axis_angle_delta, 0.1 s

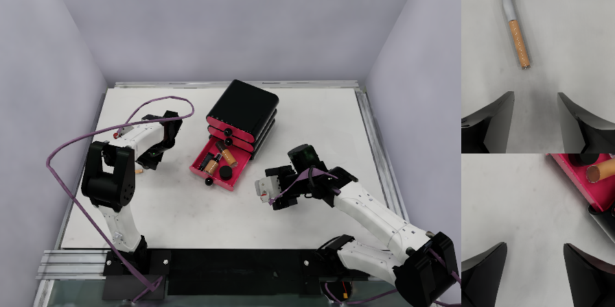R 202 -120 134, 18 64 -74, 90 20 39, 60. L 339 316 75, 12 69 -71, 99 -14 3, 49. Camera -163 1 959, 51 2 -86, 1 -100 -2

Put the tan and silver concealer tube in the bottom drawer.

right position: 0.0 0.0 0.0; gripper: 6.0
left position: -0.8 3.1 0.5; rotation: 0.37 0.30 0.88 8.2; gripper: 4.9
